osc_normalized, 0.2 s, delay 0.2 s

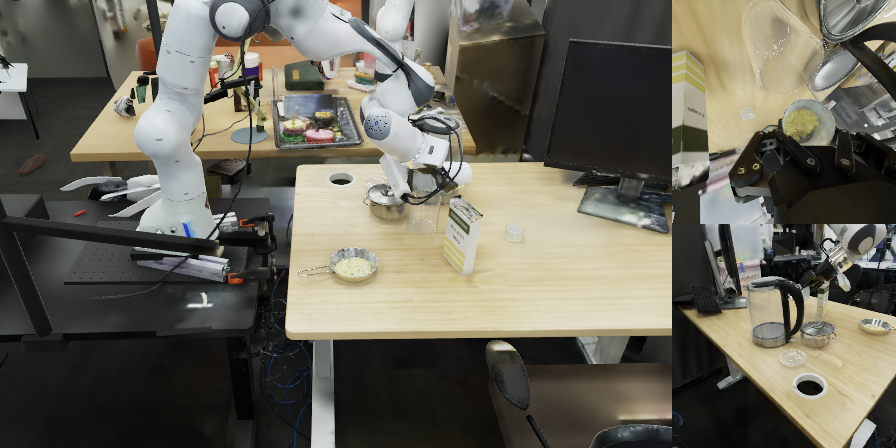R 689 35 153, 61 46 -65, -27 89 37, 72. Camera 371 -1252 899, 1 82 -57, 100 -2 0

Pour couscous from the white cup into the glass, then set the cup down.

[-0.016, -0.008, 0.014, 0.053, -0.124, -0.004, 0.27]
